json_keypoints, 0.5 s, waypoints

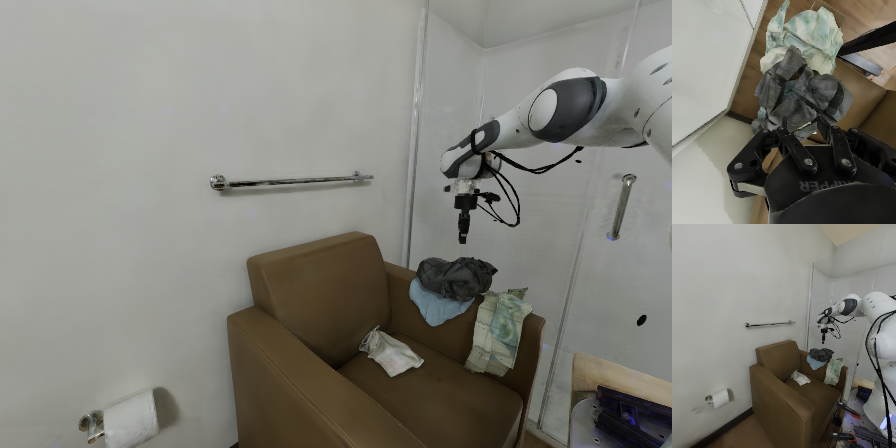R 470 -573 133, -3 7 -100, -33 94 8, 52. Camera 196 452 400, 64 -74 -21, -75 -66 0
{"arm": {"points": [474.2, -582.1, 252.2, 482.1, -606.9, 129.7, 458.2, -539.4, 135.5]}}

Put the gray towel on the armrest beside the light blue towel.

{"arm": {"points": [411.8, -534.0, 321.4, 416.3, -587.4, 201.3, 407.1, -480.3, 201.5]}}
